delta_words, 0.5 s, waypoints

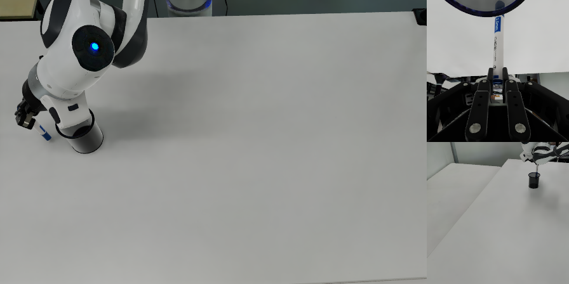R -416 701 409, -68 73 9, -11 1 -99, 16. Camera 852, 2 90 43, 100 -2 0

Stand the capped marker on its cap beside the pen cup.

R left 2 down 6 near 2 tipleft 1 close 16
